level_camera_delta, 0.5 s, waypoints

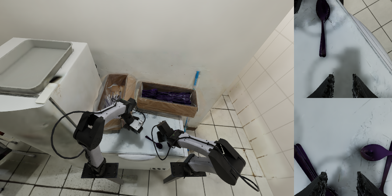R 126 852 335, -17 87 45, 97 6 25, 35. L -45 790 331, 43 84 -33, -61 0 -79, 23. Camera 940, 2 79 62, 100 -3 0

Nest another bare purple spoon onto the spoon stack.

R530503522498556497501 L500500500500500500501
